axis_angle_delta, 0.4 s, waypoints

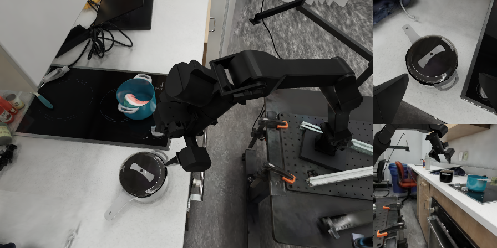R 441 318 159, 50 44 -75, 65 -76 0, 86. Camera 310 500 623, 20 -47 -86, -92 -39 0

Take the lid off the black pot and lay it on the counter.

position: -0.3 1.8 -0.7; rotation: -0.20 0.13 0.97 2.0
